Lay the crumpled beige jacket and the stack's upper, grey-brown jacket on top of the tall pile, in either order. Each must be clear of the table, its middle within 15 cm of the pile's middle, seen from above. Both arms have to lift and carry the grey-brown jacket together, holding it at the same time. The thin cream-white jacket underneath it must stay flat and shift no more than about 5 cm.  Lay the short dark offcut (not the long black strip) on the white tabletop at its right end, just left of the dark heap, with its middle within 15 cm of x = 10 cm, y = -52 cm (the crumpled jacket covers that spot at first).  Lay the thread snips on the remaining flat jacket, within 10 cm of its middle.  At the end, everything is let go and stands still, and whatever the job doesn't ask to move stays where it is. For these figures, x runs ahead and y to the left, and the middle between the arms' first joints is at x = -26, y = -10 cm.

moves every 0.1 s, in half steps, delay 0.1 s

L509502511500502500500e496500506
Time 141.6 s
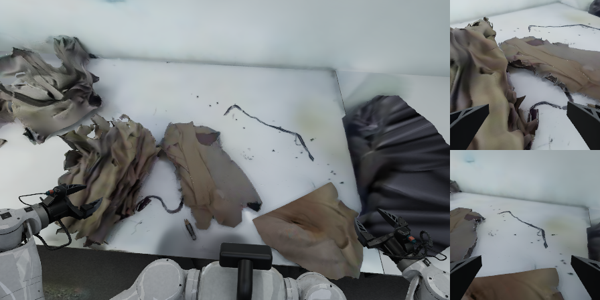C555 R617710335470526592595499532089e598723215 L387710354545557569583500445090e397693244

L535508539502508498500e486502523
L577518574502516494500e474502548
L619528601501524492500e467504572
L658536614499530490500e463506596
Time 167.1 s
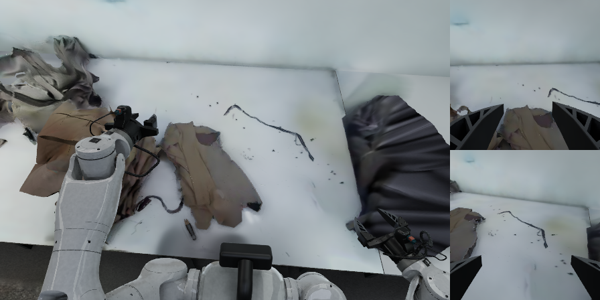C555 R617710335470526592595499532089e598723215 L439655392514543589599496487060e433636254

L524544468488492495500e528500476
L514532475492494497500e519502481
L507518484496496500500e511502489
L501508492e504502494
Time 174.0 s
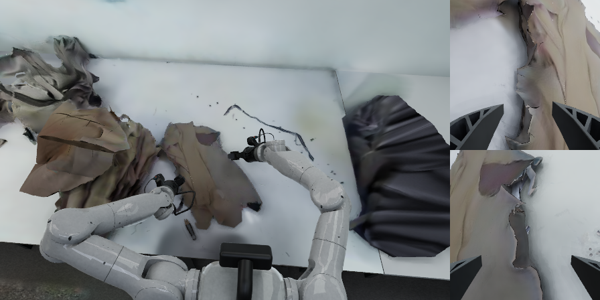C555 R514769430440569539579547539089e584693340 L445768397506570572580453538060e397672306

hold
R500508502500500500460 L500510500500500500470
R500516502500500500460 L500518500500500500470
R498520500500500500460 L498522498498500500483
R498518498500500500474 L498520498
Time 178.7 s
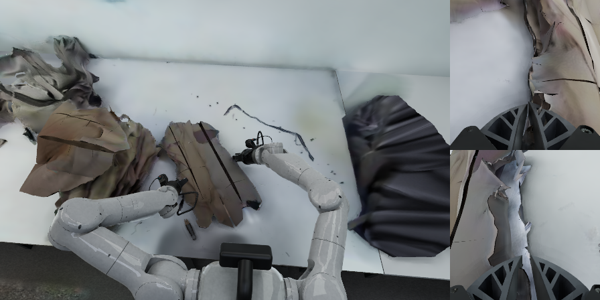C555 R511771429439569539579549537010e584694340 L446772397501573568583462540011e401671313

R492468493 L511460511500502506490
R490468495500500504490 L511462511499502508490
R492476495 L509468511502502506490
R494476496500502502490 L507468509501502508490e504494500
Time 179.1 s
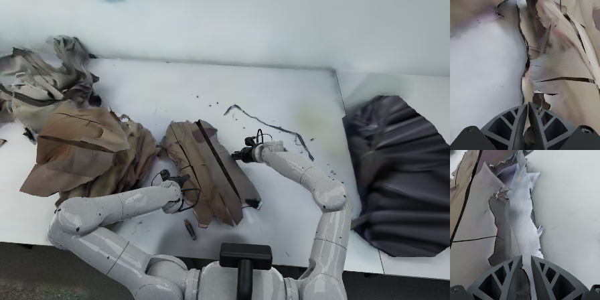C555 R510766428438568539578550537010e585692339 L447767398498575566585467541011e402668312

R494470494500502504491 L506466506497502514490e506490502
R490464493500502506491 L507462511497502514490
R494468498 L505466510499502514490
R492468497502502504490 L503464510499502514490
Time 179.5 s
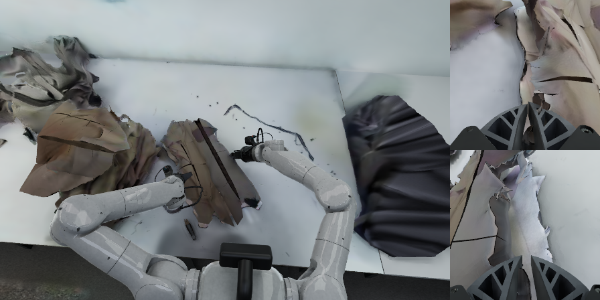C555 R509761426437567540578552535010e587689338 L448762398491576564588476540011e404665313

R494468496502502506491 L503464508499502514490e510488505
R494464494500502506491 L503460510499502514490e508492503
R494464496 L505466508497502512490
R494474496 L504476506499502508490
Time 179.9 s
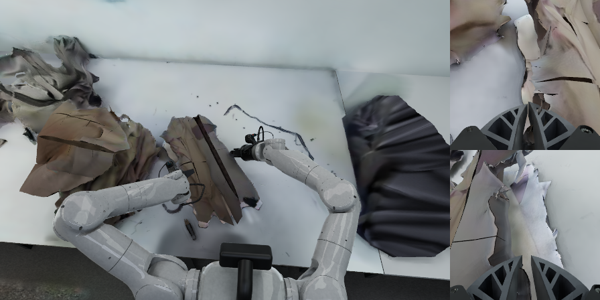C555 R508756425436565540577554534010e589687337 L448756399484577562591486540011e407662315

R494476496502502504490 L503472508499502510490
R494470496502502506491 L502468506497502514490
R492464495502502506491 L503462510499502514490e508496507
R492464495 L503462508499502514490e504502506
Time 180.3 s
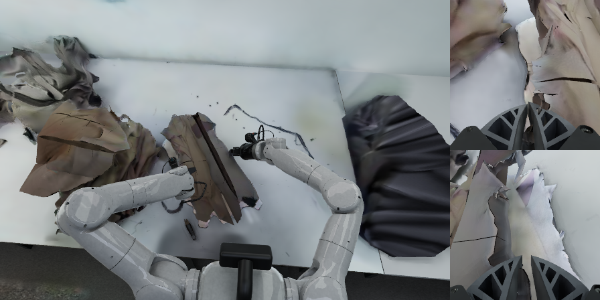C555 R507752424435564541576556534010e591685336 L449751399479577560592496539011e410659316

R492474495 L504478506500500506490
R496486498 L504488504
R498494500 L500494504
R498494500 L500494504
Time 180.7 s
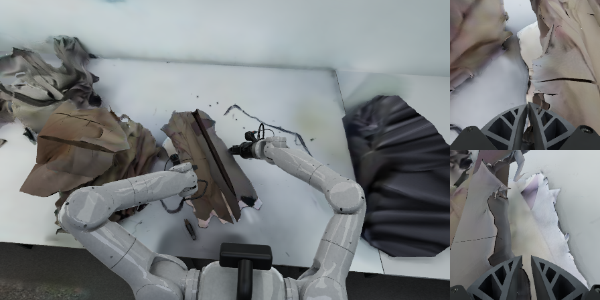C555 R506748423434563542575556533010e592684335 L449748399476577559592500538011e411659317

R498494500 L500496504
R498494500 L500496504
R498496500 L500496504
L500496502
hold
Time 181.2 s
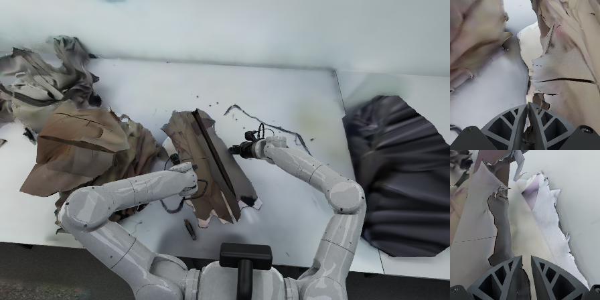C555 R506748423434563542575557534010e592683335 L449748400475577559592500538011e411659317

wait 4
R498488496500502504491 L498488500500502502490
R494478494 L494478500500502504490
R494470496500502504491 L492472499500502506490
R492470493500502504491 L492472499e485508487
R494472494500504504491 L492470499500502504490e481514487
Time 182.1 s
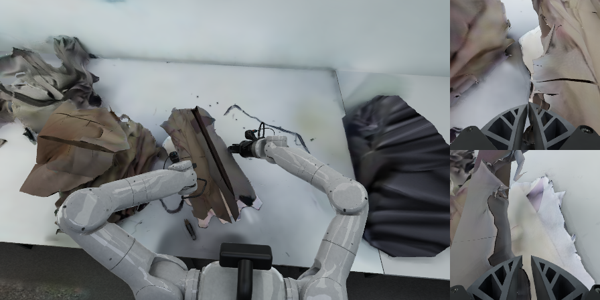C555 R505743422433561542574559532010e593682334 L448743400474576559593503537011e410658315

R492472493500504506491 L492472499500502504490
R492472493 L492474499500504504490
R494478496502502504491 L494478500
R494476496 L492478499500502502490
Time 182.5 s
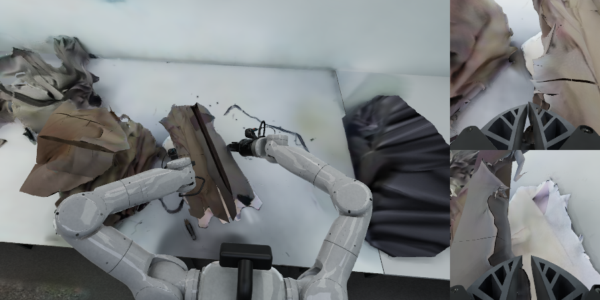C555 R503738421432559544573561530010e594680333 L446737400473575560593506535011e408659313

R494476494500502504491 L492476497500502504490
R492470495500502504491 L490472499500502504490e489508491
R494470496500504504491 L490472499500502504490e489508491
R494470496502504504491 L492474499500502504490
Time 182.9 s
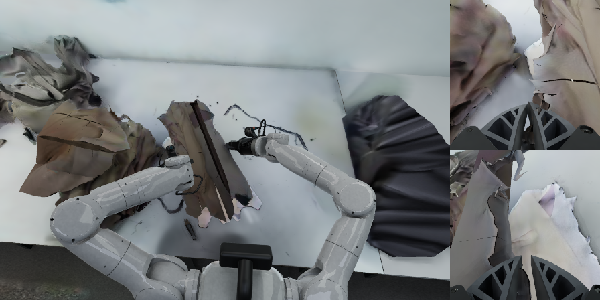C555 R502733420431557544572563529010e595678332 L444732399471574560594509534011e406659310

R492470493502502506491 L492472499
R492472493 L494472500500502504490
R494476496500502504491 L494476500
R494476496500504504491 L494476500500502504490
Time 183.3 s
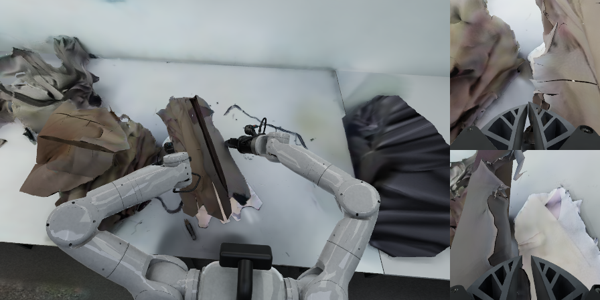C555 R501727418430555546570566528010e597677331 L443727399470574560594512532011e406659308

R494474496 L492474499500502504490
R492470493502502504491e510506497 L490472499500504504490
R492470493502502506491e512512497 L490472499
R492472493500502506491 L490472499500502504490
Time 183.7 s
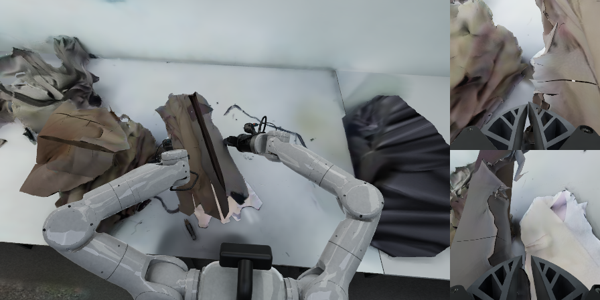C555 R499722417430553547569567527010e598676330 L441722399469573561594515530011e405658306

R492472495500504506491 L492472499
R490470495 L492470499500502504490
R492476495500502504491 L494474500500502504490
R492474495e508512501 L492476499500502504490e507484484
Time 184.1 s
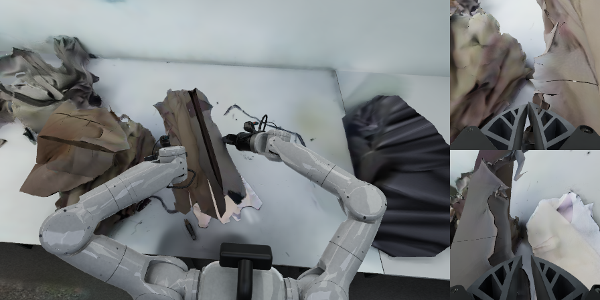C555 R498716416429551548567570525010e599676329 L439716399468572561594518529011e405657304

R490476493500504504491e508516501 L490476499500504506490e505482482
R486472493501504508491 L486472499502504506490
R487474491502502506491 L488474499500502504490
R490474493500502504491 L486474497500502504490
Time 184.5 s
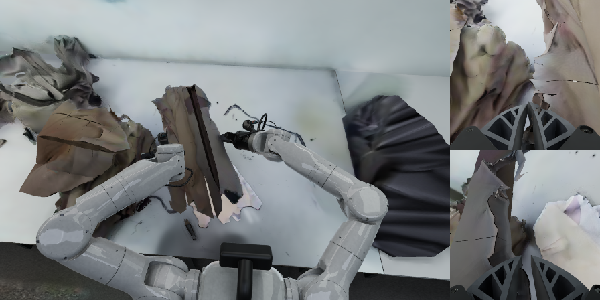C555 R495711414428548549565572524010e600677329 L437711399466571562594521527011e405655301

R490470495500504504491 L486474499500502506490
R488472495500504506491e504516504 L486474499500502504490e507484482
R488478493e504524506 L490480499500502504490e509482483
R488478495502502506491 L486476499500502506490
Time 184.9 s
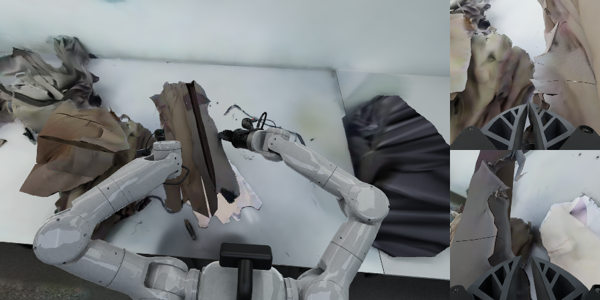C555 R493706413428547551563574522010e600678329 L435706399465570562594524526011e405653299

R486476495 L484476499
R484476493500502504491 L482476497500502504490
R482474493500504504491e495514508 L484478497500504504490
R483474491502504504491e497520508 L482478499500502504490e505488480
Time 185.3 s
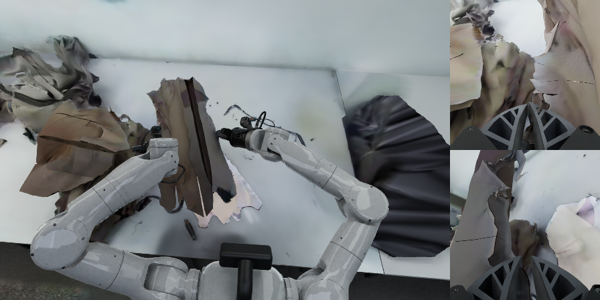C555 R491702412427545552562576522010e600679329 L432701398464569563593528524011e406652296

R481476491502502506491 L482478499500502504490e508484478
R482476493500502506491 L482474497502502506490
R484480495 L486478499502502504490
R482478495502502504491e493518510 L484482499500502504490
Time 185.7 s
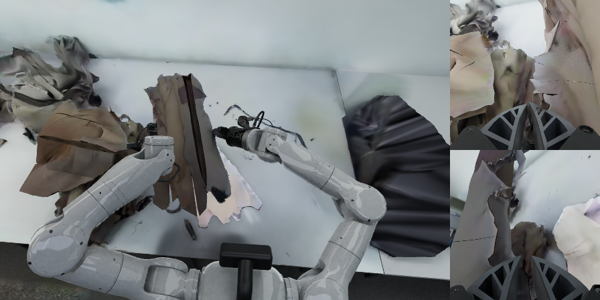C555 R488697410427542553559578520010e599681330 L429696398463567564593530522011e406651293

R480478495e491524511 L480482499500502504490
R479480490500502506491 L478480498500502504490e503492482
R479478490502502506491 L478480498500502504490e505490480
R479480490500502504491 L476478496500502506490
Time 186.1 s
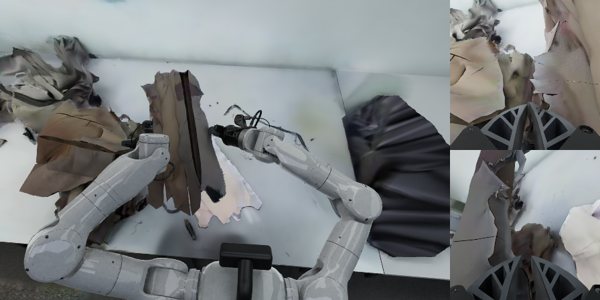C555 R484693408426540555558579520010e597683332 L425692398462566565592533520011e405651290

R478480492500502504491e485518513 L478480496500502506490
R478476492502502504491e483524515 L478480498
R480482493500502506491 L482484499500502504490
R478482492502502506491 L480486499
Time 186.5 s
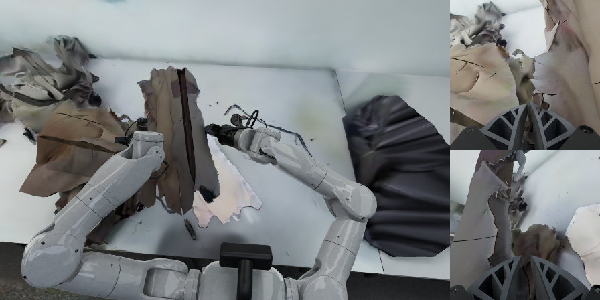C555 R480689407426538556556581519010e595685334 L421688397460565565591536519011e405651288

R476484492 L478488498500502504490e501496484
R474484492500502504491e479516515 L474486498500502504490e503494480
R474480492500504504491e477520514 L472482496500502506490
R474480492500502506491 L472482496502502506490
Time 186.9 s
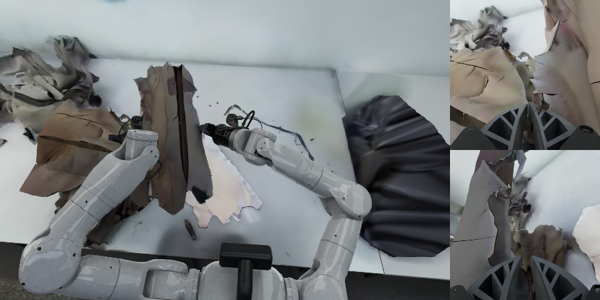C555 R476686405426536557554582518010e592686336 L416685397460563566590539518010e405651285

R474480492502502506491 L476486498
R476482494502504506491 L476488498500502504490e503496486
R480484495 L478490498e507490484
R478482494502502504491e477514510 L474488496500500506490
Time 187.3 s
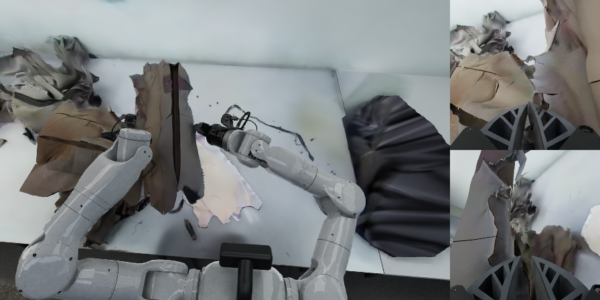C555 R471683404426533559552584518010e588687338 L412682397459562567590541516010e404652283

R476482496e473518512 L472488498
R472484494500502506491 L470492498498502504490
R474484496500502506491 L470490498500502504490e503496484
R474484496500504506491 L472492498500502504490e510488479
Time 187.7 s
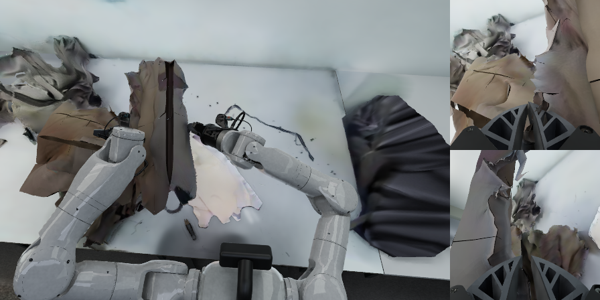C555 R466680402426531560550585517010e584689339 L407679397458560568588544515010e403653281

R474482496502504504491 L468486496499500508490
R474482494502502504491 L470488496500500506490
R480484497e477508506 L476494496
R478488496502502504491e475512508 L476496498500502500490e511488483
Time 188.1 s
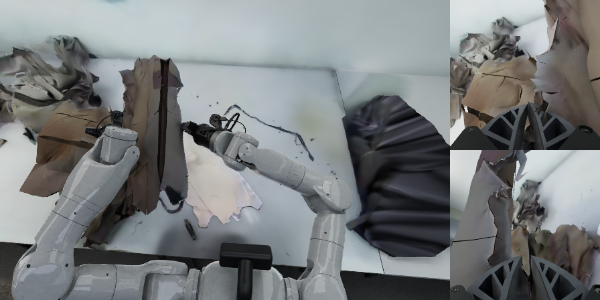C555 R461677401426529561548586517010e580688341 L402676396456558569587548514010e403652278

R472490496502502506491 L472494498e516482479
R470490496502502506491 L464488493500500504491
R472488496502500506491 L468490496
R472490498502500506491 L472496498502500500491e505494486
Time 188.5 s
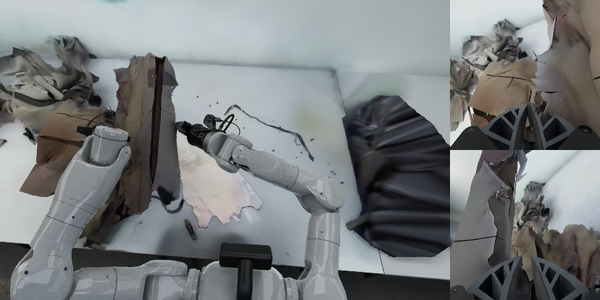C555 R456675400426526562545587517010e575689342 L396674396457557570586549513010e404651275

R472490498 L472494498e511488483
R470490496502502504491 L468490496500500502491
R476490496 L474492498
R474494496502500504491 L474498498502500500491e513486487
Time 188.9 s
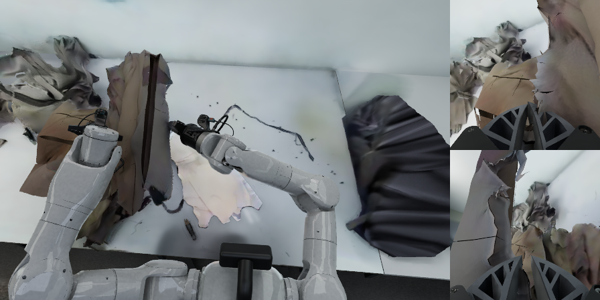C555 R451673399426523563543589518010e571689342 L391672396457556571586549513009e405651273

R472492498504500506491 L472498498e521478481
R470494496504500506491 L464492493
R470496498 L468494498502500500491
R470496496502500504491 L470498498e517484487
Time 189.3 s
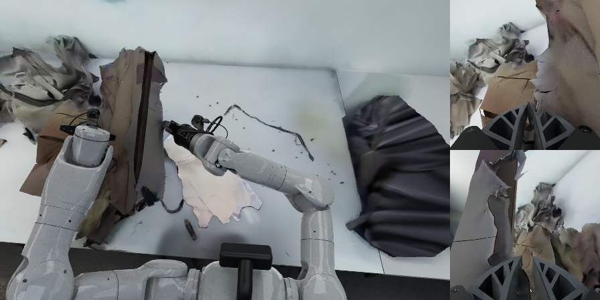C555 R446672399425520563540590519010e567689343 L386671396457555572586550513009e407649271

R470494496502500506491 L470498498e527474488
R470496496 L462492493500498502491
R474498498502500504491 L470498498
R474494496 L474500500502500500491e524478496
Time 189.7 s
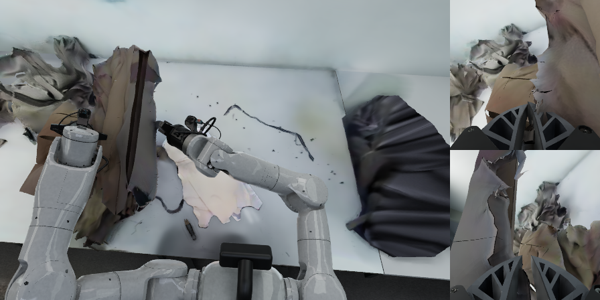C555 R440671398425517563537591520010e562689343 L380670396458554573586549513009e409647270

R472496496502500504491 L472500500e532470494
R468496496504500506491 L462502493498498502491
R468498496504500506491 L464500497
R468500498 L468500498502500500491e510490501
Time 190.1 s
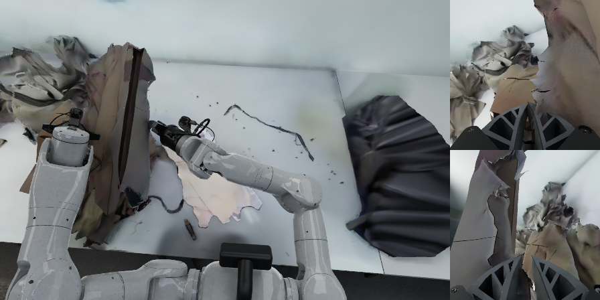C555 R435670398424513564534592521010e558689343 L374669396458553574586549513009e412644269

R468498498502500504491 L470502500e514488501
R468496496 L466504496
R474498496502500504491 L470502498500500500491
R474500496502500506491 L472504500
